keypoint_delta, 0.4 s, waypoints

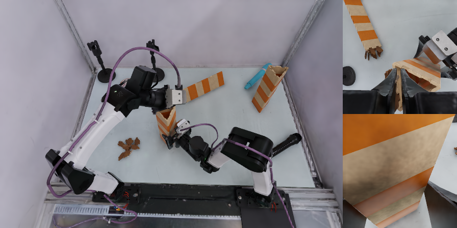R -42 869 458, -66 4 75, 75 -1 66, 73. L -26 658 457, 74 62 28, 4 37 -93, 4. Camera 963, -4 85 53, 100 4 0

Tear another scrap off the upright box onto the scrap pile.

R505506500505513502494510495 L502491498511488492513492484
